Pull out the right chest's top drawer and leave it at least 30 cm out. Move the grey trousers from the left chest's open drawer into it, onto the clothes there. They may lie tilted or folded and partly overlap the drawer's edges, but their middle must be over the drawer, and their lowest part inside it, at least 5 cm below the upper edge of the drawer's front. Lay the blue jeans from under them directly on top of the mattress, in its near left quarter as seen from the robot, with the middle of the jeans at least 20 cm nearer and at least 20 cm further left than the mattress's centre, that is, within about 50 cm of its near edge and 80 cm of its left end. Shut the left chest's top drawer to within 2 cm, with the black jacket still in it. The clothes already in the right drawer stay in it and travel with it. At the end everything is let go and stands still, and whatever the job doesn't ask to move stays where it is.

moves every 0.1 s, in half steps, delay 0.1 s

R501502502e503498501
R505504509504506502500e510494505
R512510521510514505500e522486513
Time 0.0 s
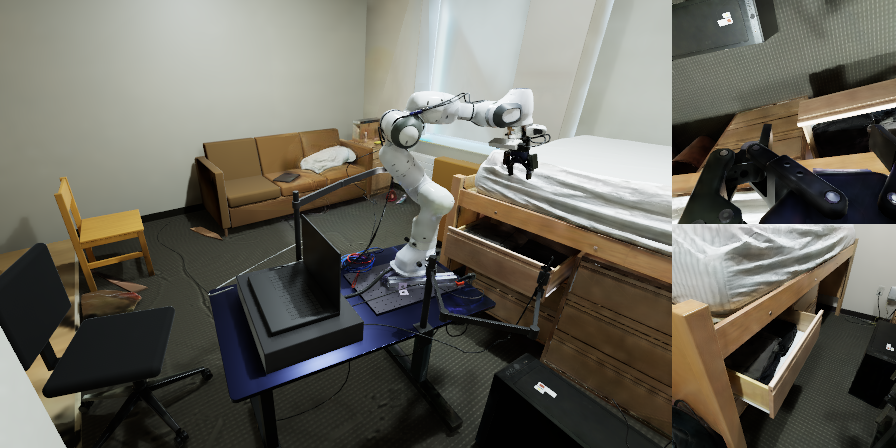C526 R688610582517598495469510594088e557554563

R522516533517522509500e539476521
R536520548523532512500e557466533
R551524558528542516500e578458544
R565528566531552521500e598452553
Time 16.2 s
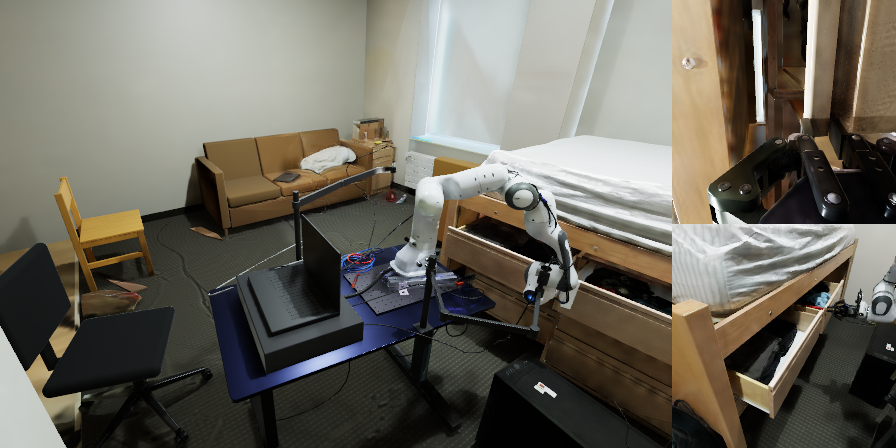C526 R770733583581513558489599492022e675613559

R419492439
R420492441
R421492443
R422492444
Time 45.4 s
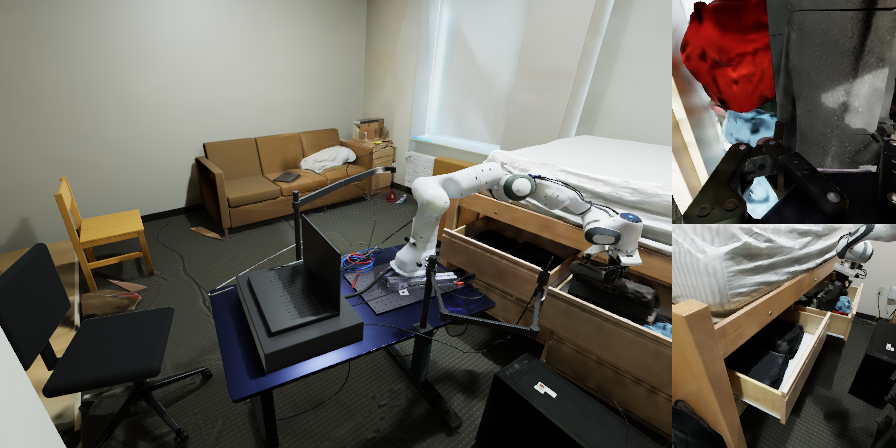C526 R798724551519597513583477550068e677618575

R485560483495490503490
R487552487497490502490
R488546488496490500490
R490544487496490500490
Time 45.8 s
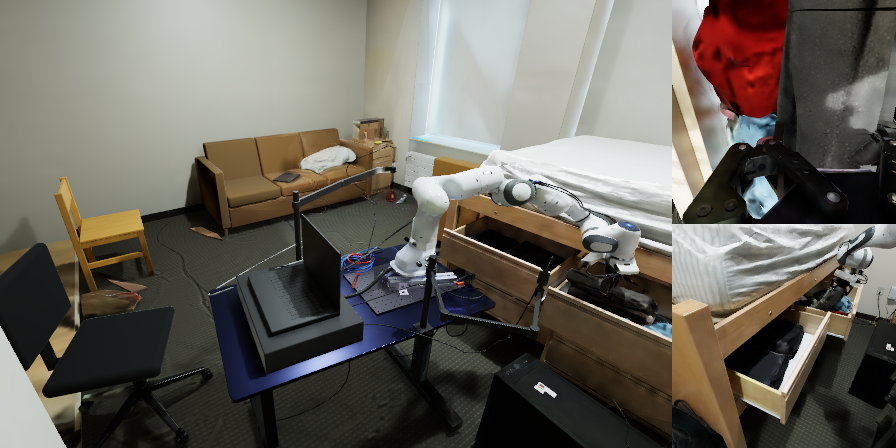C526 R795730549517598513583479552068e678622574

R491540489496490500490
R492536491497492502490
R494530494497492502490
R494528494496492500490
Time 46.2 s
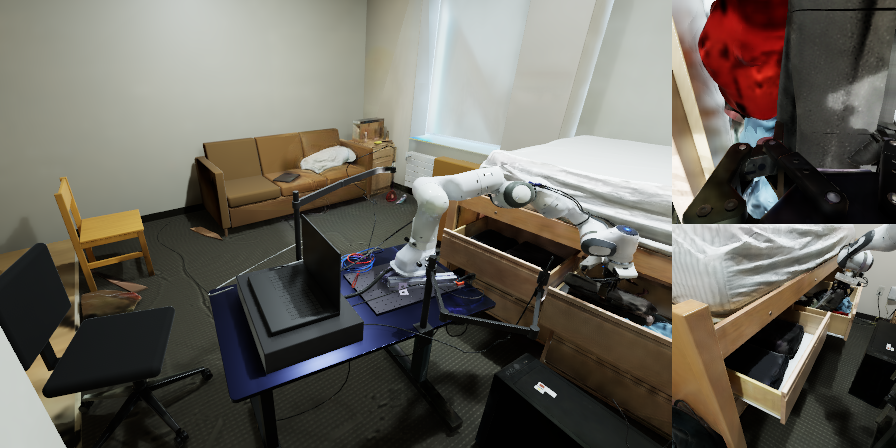C526 R794733548516598512582480553068e678623573

R494530494497492502490
R493532492497492502490
R493530492497492502490
R494526494498492501520
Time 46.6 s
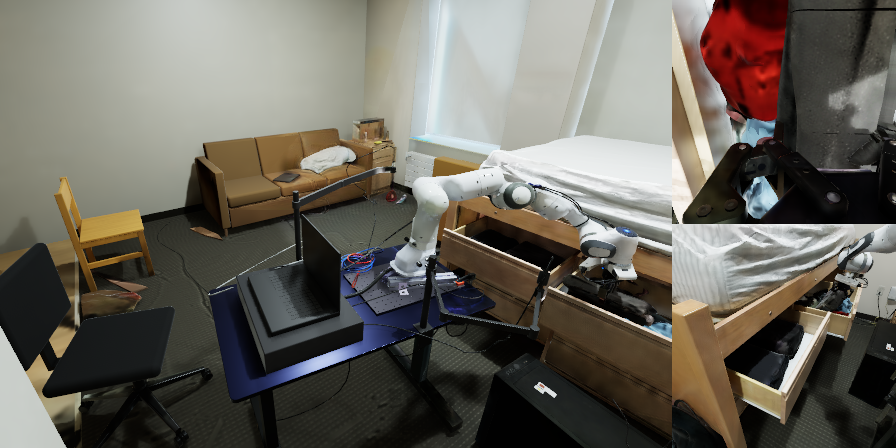C526 R794735547516598512582480553068e678625573

R495522496497492499520
R496518498497492499520
R496518498498492501514
R496520500498494501505
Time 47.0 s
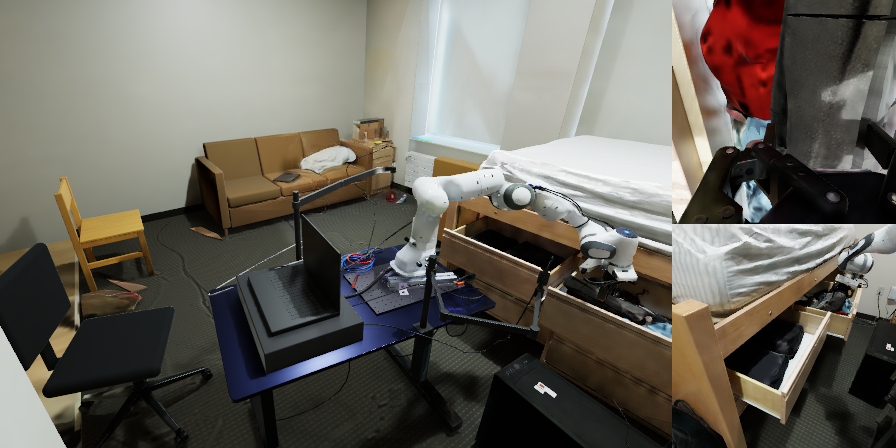C526 R794736547516598512582480554085e678625573

R496518500
R497516499
R499510498
R502504499
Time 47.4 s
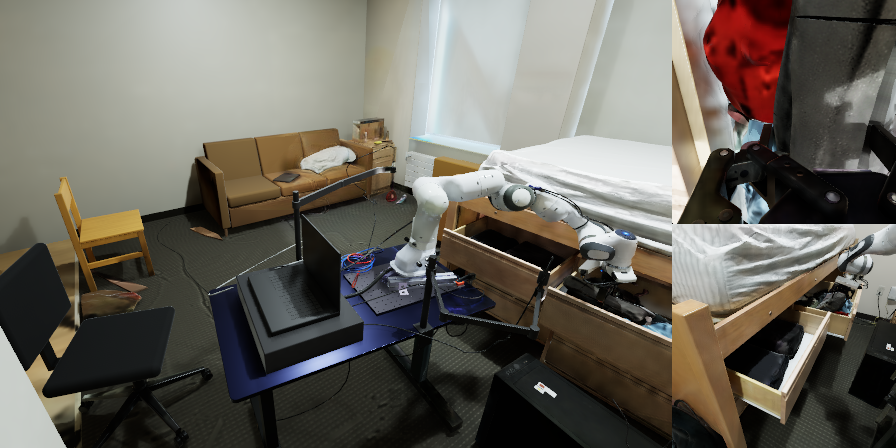C526 R793738547515598511581481556087e677626572

hold
hold
hold
hold
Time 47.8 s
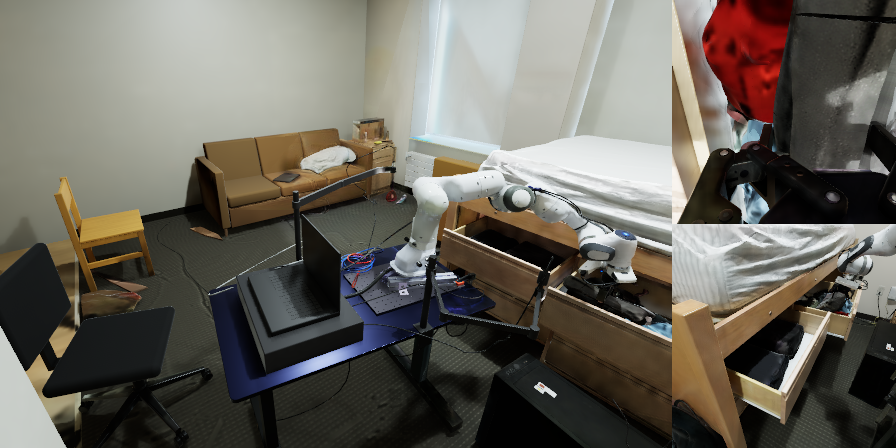C526 R793738547515598511580481556087e677627572

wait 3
R496470498
R493440497
R482414509
R464394522
R440406548500498504500
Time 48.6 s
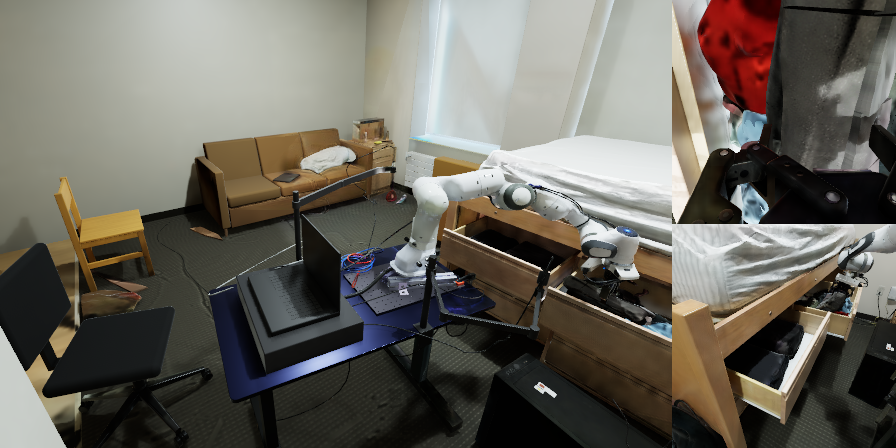C526 R795731546518598511580479556087e677621574

R420426569499496505500
R406446585500496507500
R397458588500496507500
R395462585501498506500
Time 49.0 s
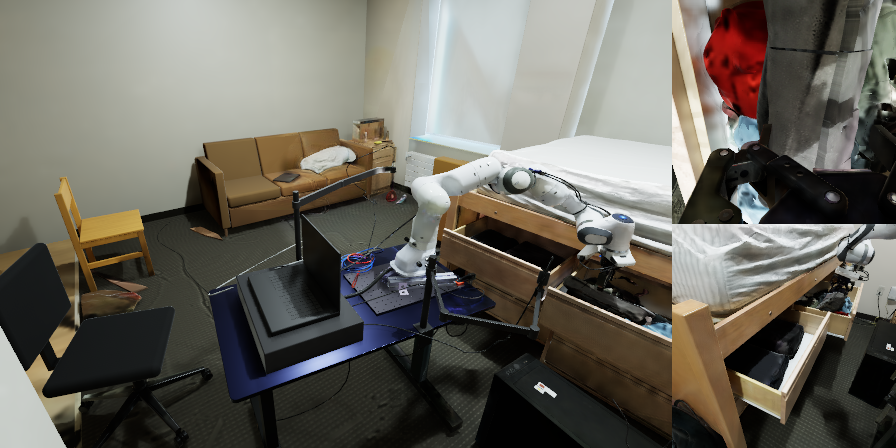C526 R791723555517598511579479558087e676609580

R394460580
R396458579502498503500
R400458582
R401460583
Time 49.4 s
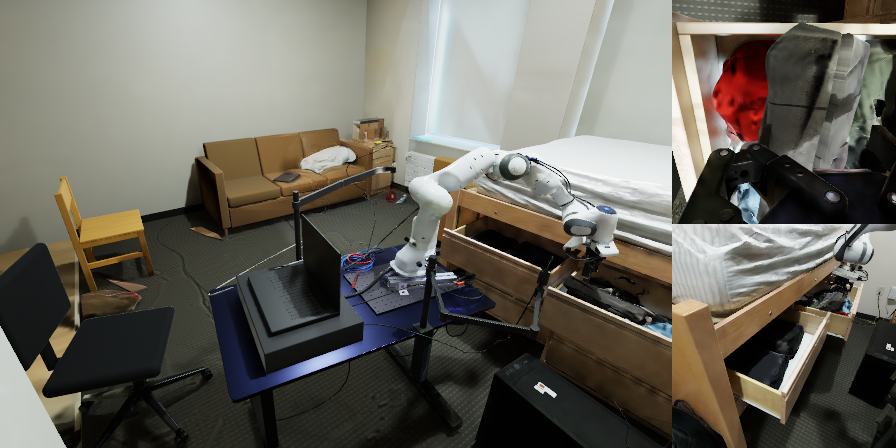C526 R782719568516598510577481561087e672596589

R402464585
R405468586504502502500
R406470585504502502500
R411474584504504502500
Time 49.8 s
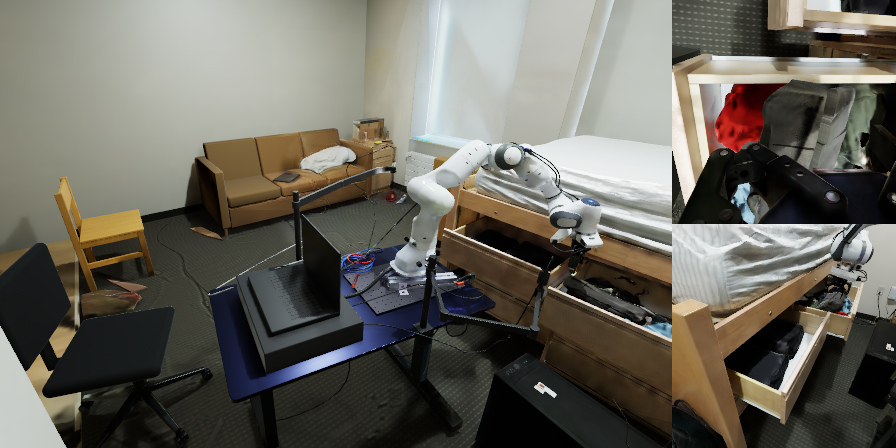C526 R774717580515598510575482563087e667588595

R414476585505506501500
R415478584505508501500
R417480583505508501500
R419482582504508502500
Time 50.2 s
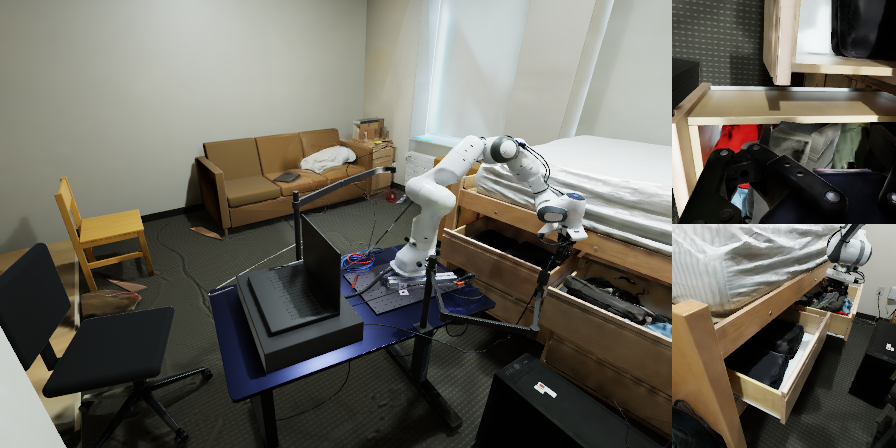C526 R767716594515598511574482565087e663583600

R421484583504508502500
R423486582504508502500
R424486579504508502500
R426486578504508502500
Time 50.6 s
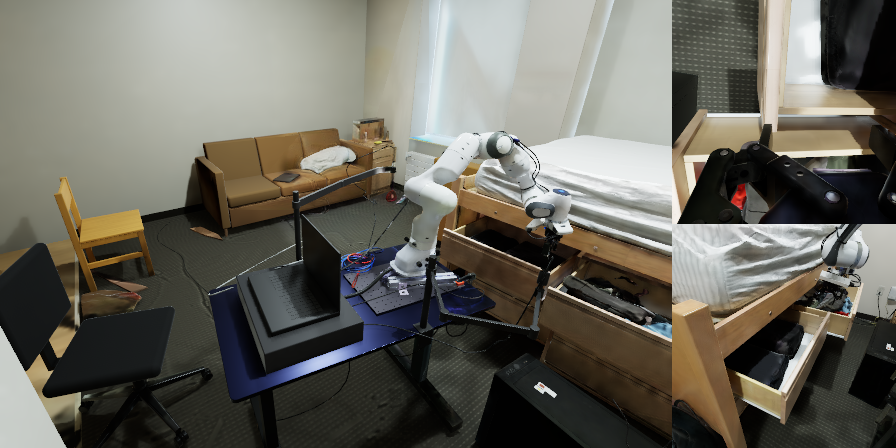C526 R760716608515598511574482565087e658580606

R425486576504508502500
R425486576503508501500
R426486575503508501500
R426486575503508501500
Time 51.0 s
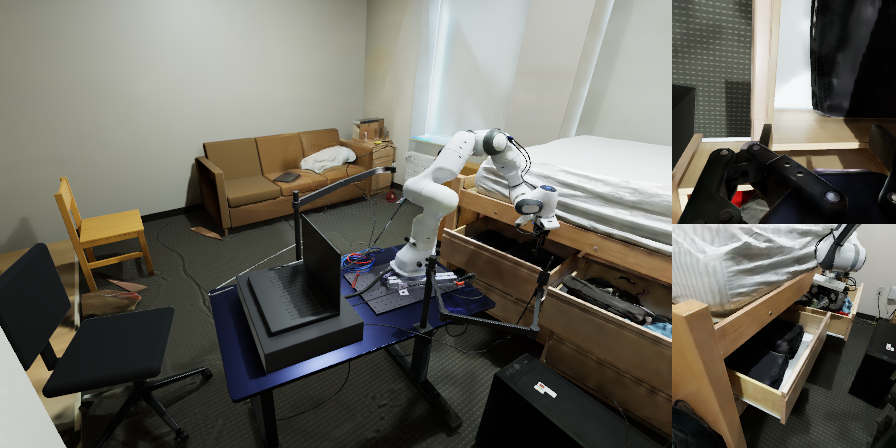C526 R753716622515598511573481566087e654578611

R427486572504508502500
R429486571504508502500
R428486570502508503500
R429486569501508502500
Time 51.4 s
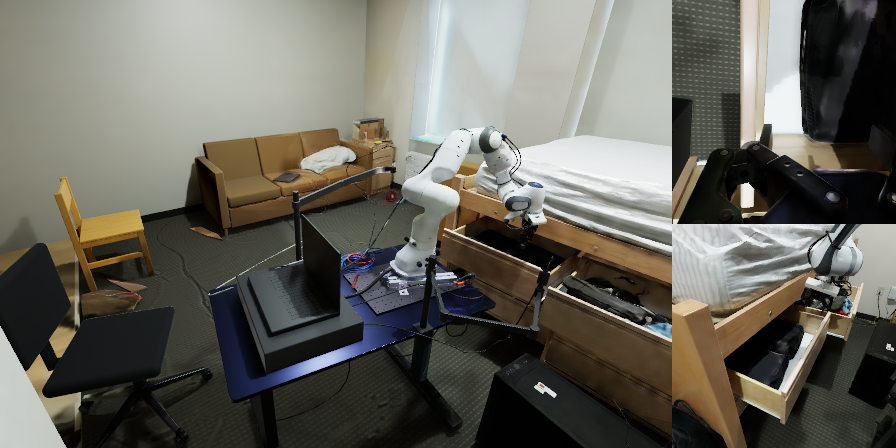C526 R746716637515598512573481566087e649577617

R429486569501506502500
R431488568501506502500
R432488565499506503500
R435488563499506503500
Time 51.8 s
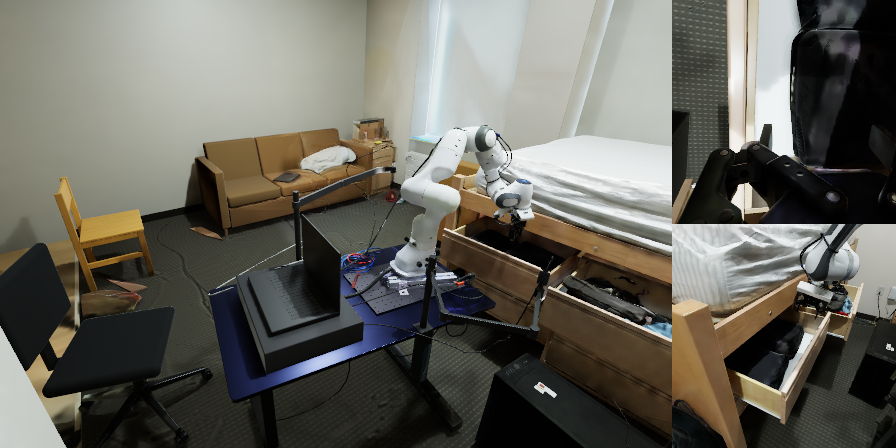C526 R739717650515598513572480566087e645577622

R437492562498506501500
R439496561498506501500
R440500560498508501500
R444508558498508501500
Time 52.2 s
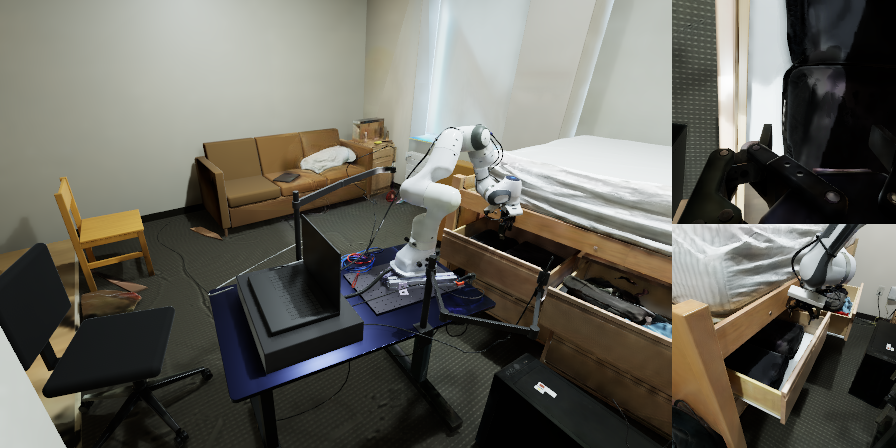C526 R732717664514598514572480566087e641577627

R447516555496508500500
R454524556496506500500
R460532557496506500500
R466538560497506499500
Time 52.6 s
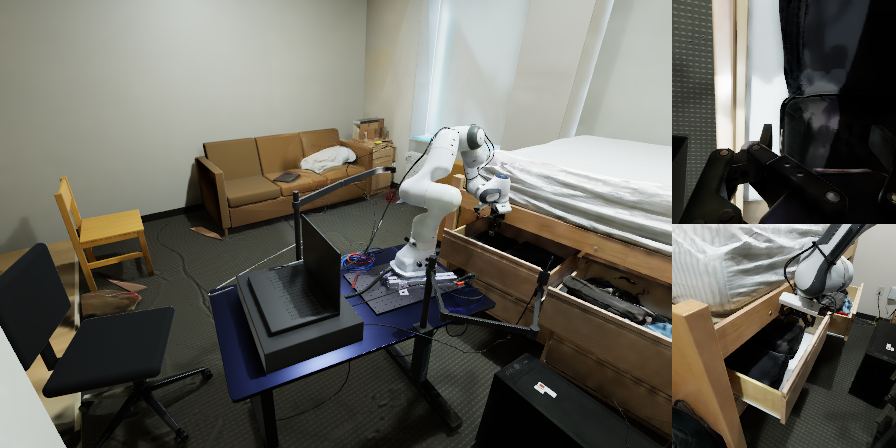C526 R723719676513598514572481567087e637578632

R469542561497508499500
R474554558497508499500
R480562556497508499500
R493574539499508498500
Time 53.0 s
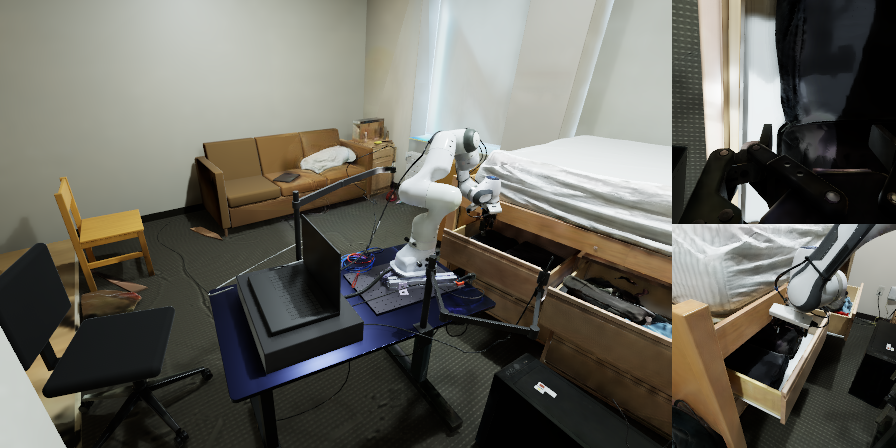C526 R717725687513598514572481567087e634583637

R506578525499506498500
R512570512499506498500
R515560502499508498500
R516548500500508500500
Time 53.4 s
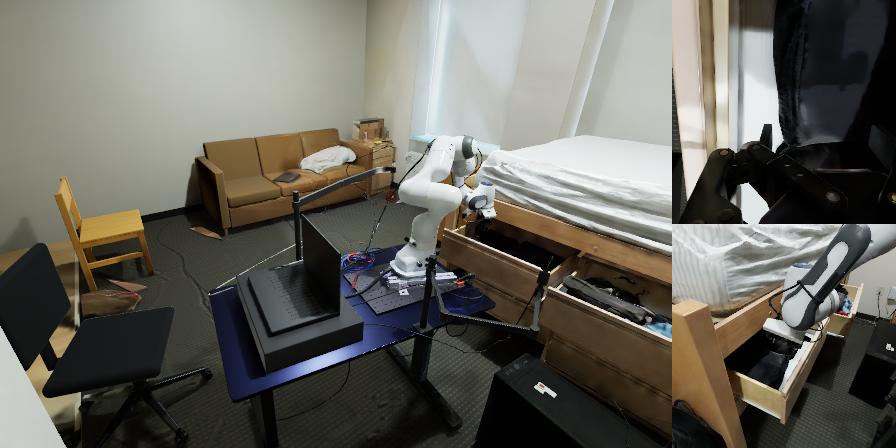C526 R716736692514598512572482567087e635593642

R515538498503508501500
R512530497503508501500
R510524497503508501500
R510520497503508501500
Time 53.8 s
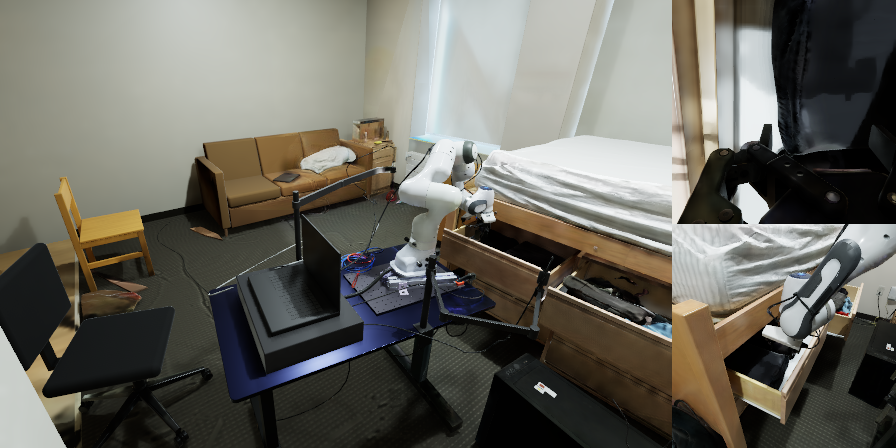C526 R717742693514598512572482567087e637598644

R507518496503508501500
R507520496503508501500
R506520494503508501500
R506514494503508501500
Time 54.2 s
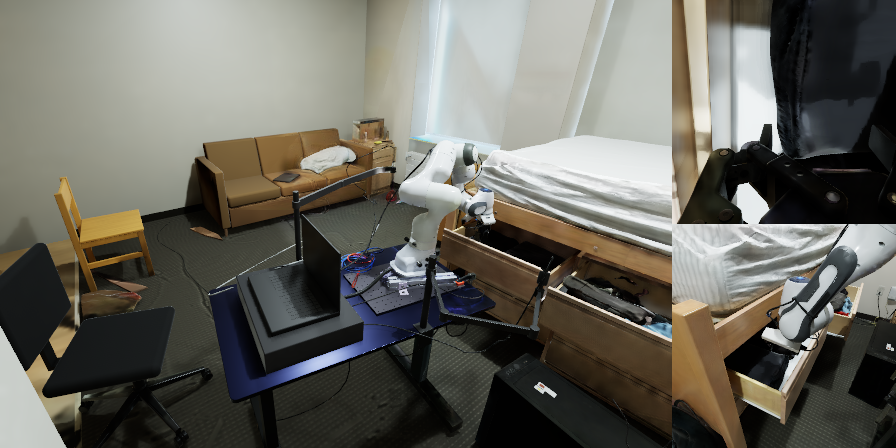C526 R717744693514598512572481567087e638600644

R506508494501508502500
R506502494501508502500
R503500493501508502500
R502500492501508502500
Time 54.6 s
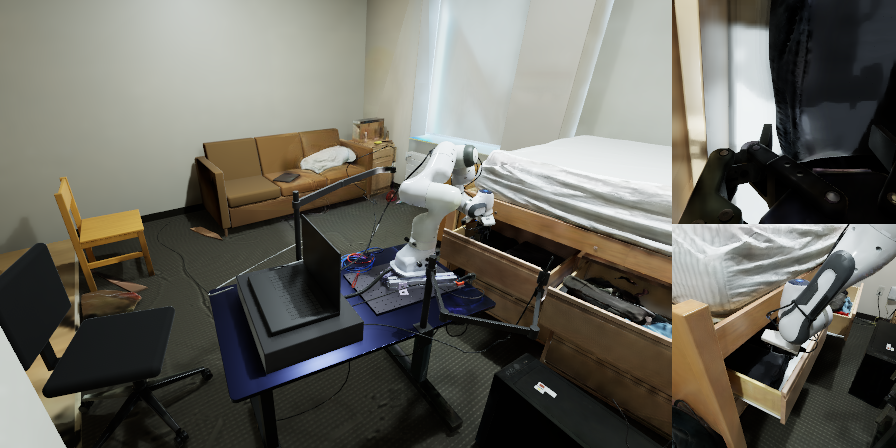C526 R718745693514598512572481567087e638602644

R501500490501508502500
R501500490501506502500
R501500490
R500498493
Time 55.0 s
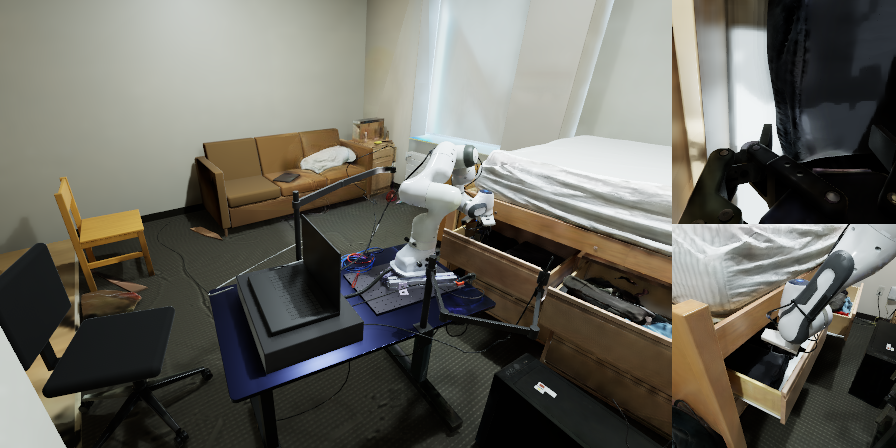C526 R718746693514598513574481565087e639602644

R499498494
R498498497
R498498497
R496498498
R496498498
R496498498
R496498498
R496498498
R496500498
R496498498
R496498498
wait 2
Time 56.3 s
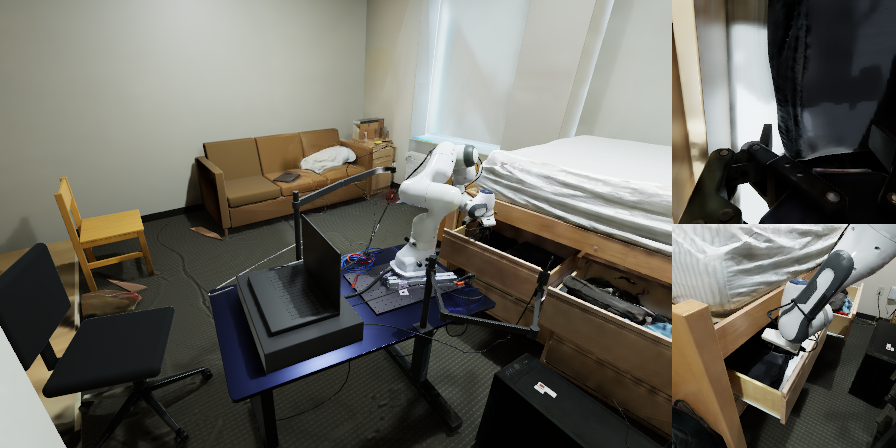C526 R718746692514598512574481565087e639602644

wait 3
R510516501499498503500
R523534503
R535552504498496504500
R548568510498494504500
R550568514498494504500
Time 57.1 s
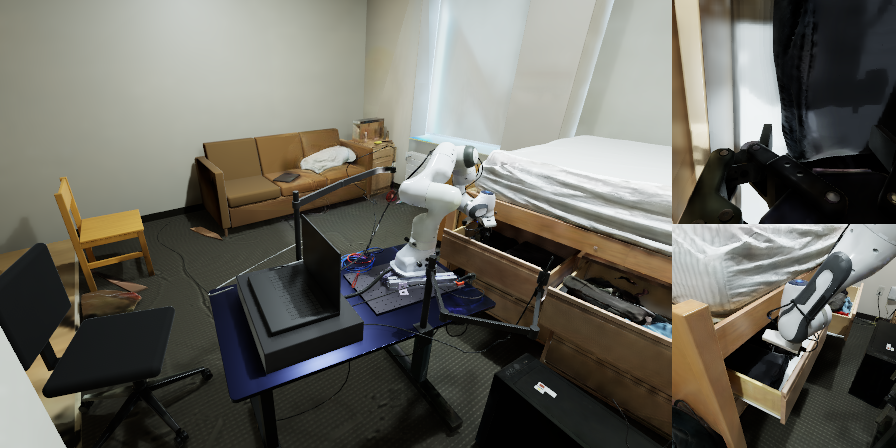C526 R718748691512599511574484566087e639604644

R547562516
R537558515497496502500
R527556514495496503500
R521558511493498504500
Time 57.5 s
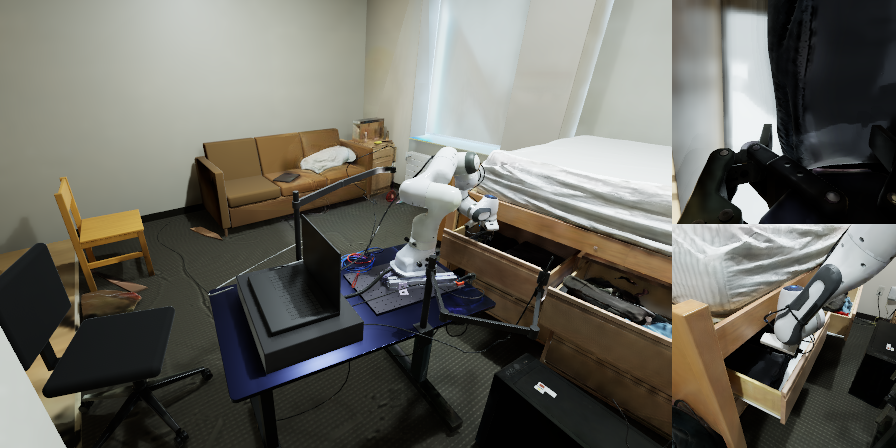C526 R722754692509599510573487567087e642611644

R519562507491500505500
R519562505493502504500
R519560505494502501500
R515554502
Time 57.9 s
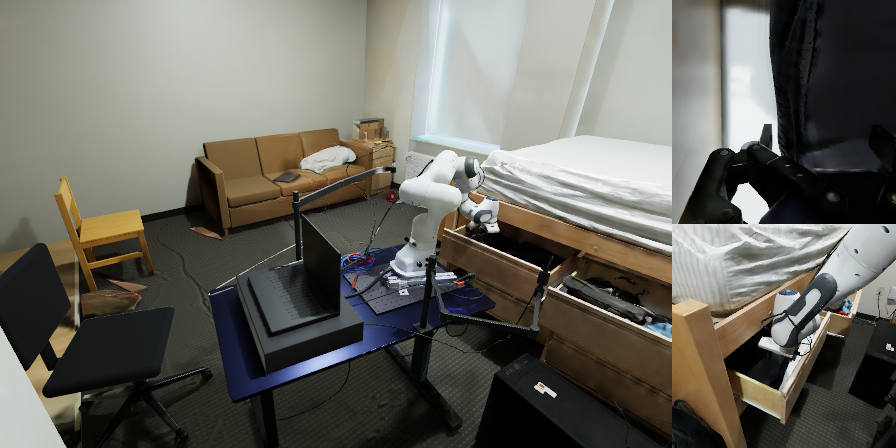C526 R722760692506600507572491568087e643617645

R513554499
R510550497
R510548497497502502500
R510544497
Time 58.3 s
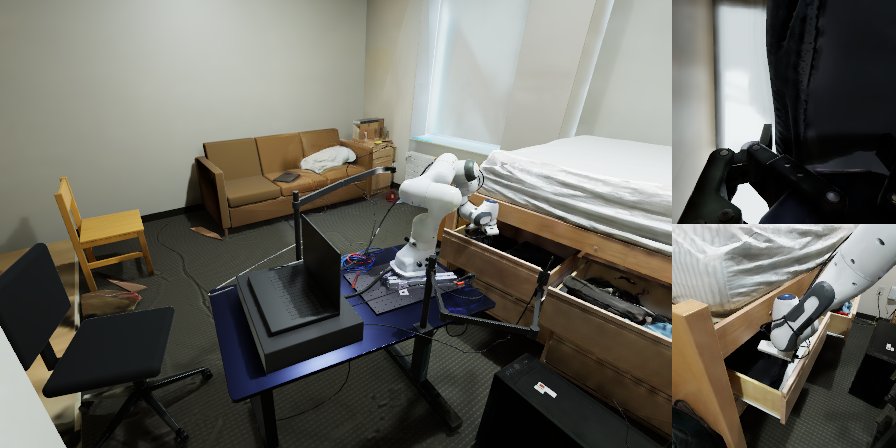C526 R722764693506600507572491569087e643621645

R509544495
R509544495
R507546496497504502500
R507544496
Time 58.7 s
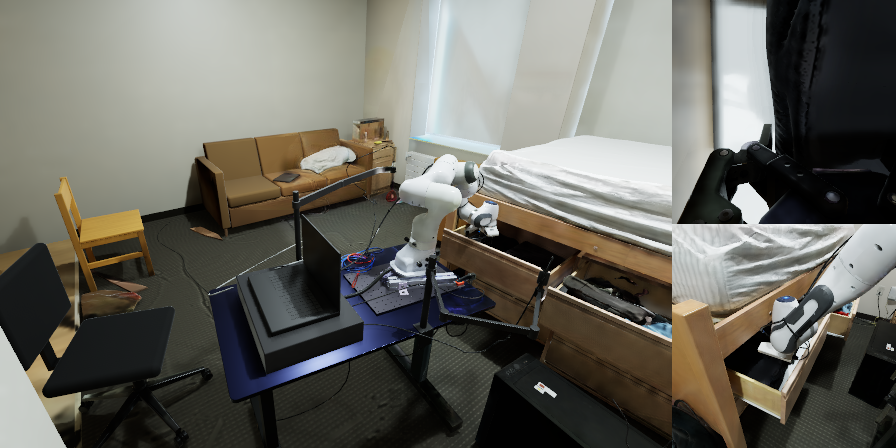C526 R723765693505600507572491569087e644623645

R506542494
R506540494497502502460
R506540494496502500460
R505540492496502500460
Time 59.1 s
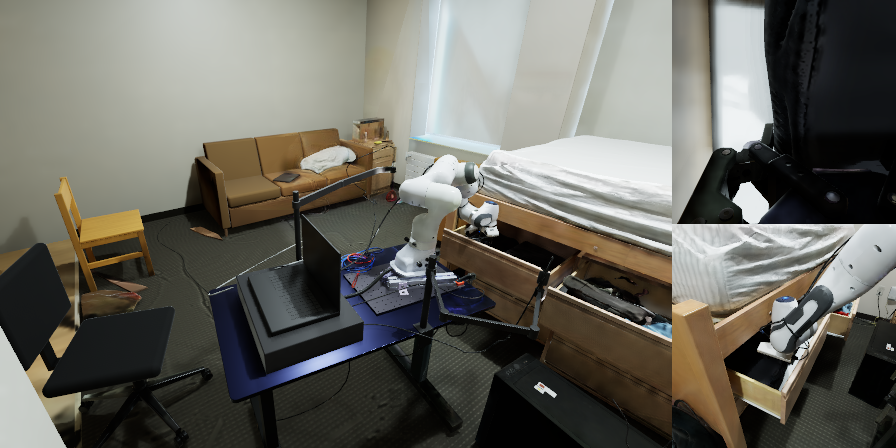C526 R723765693505600507572492569080e644623645

R504542491496502500460
R504542491496502500460
R504542491496502500460
R504542491
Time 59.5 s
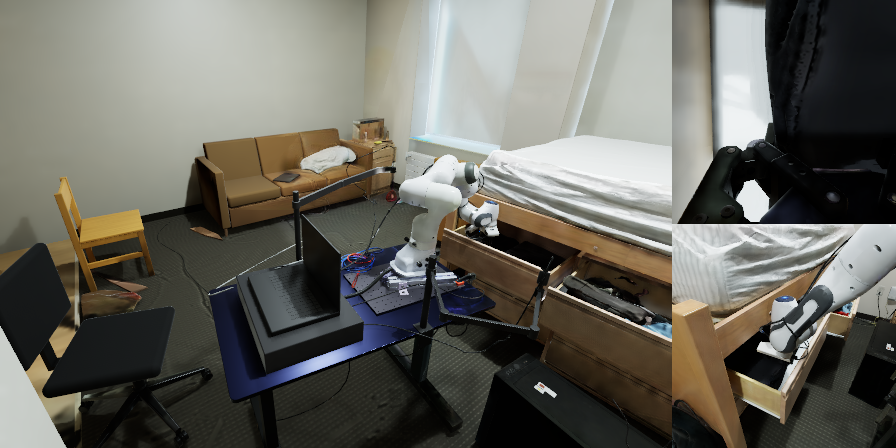C526 R723765693505600506572492569080e644623645

R504542491
R504542491
R504542491
R504542491
R504542491
R504542491
R504542491
R504542491
R504542491
R504542491
R504542491
R497522488499502498490
R492500484501502495490
R488480479505502492490
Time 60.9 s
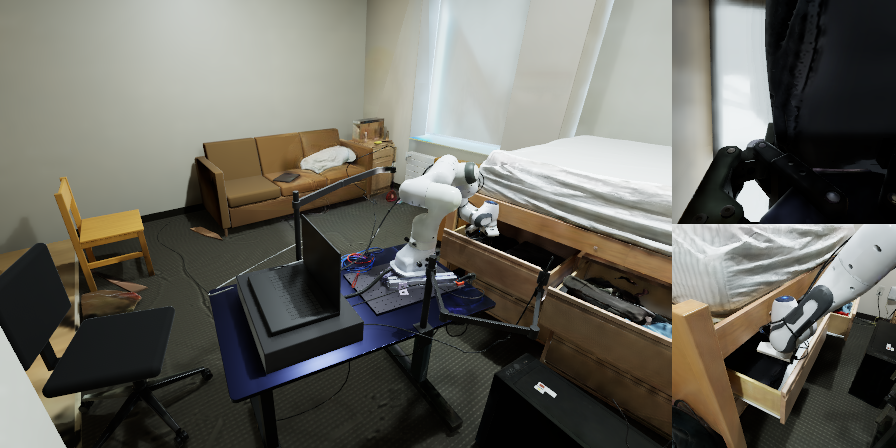C526 R723765693505600506572492569080e644623645

R483460475507502489490
R477426474508502490490
R472398477509502492490
R469372479510502494490
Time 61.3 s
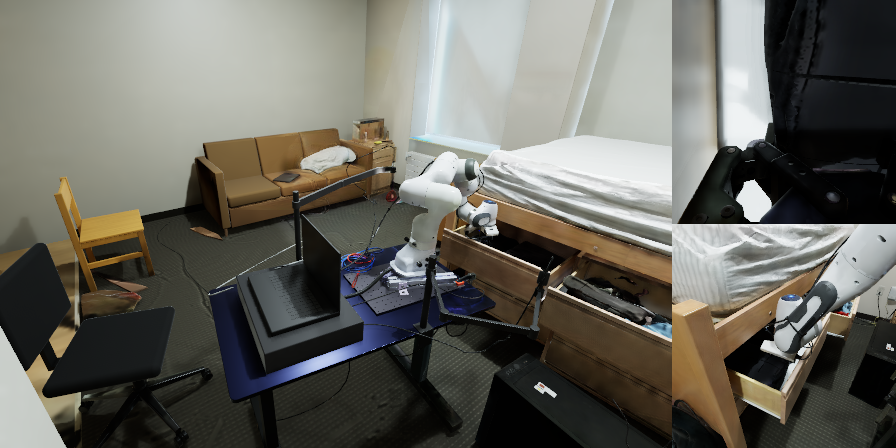C526 R722761691510599508572487569080e643616644

R467356480509502495490
R464348480509502495490
R463346478508502493490
R464344471508502493490
